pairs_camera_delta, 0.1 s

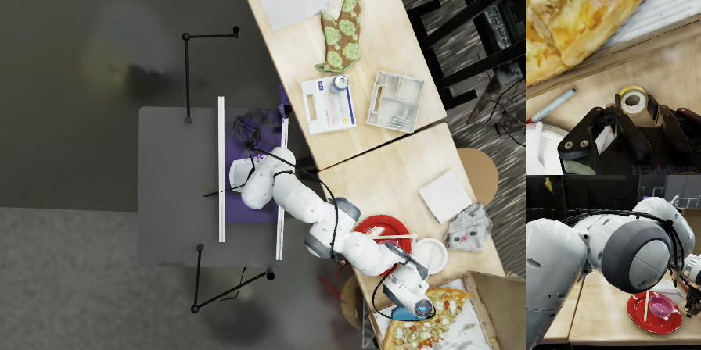R 554 464 1997, -3 -1 100, -100 2 -3, 45. Camera 1988, 3 1 -100

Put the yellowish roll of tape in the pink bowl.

position x=+0 y=+0 z=+0 grip=-41
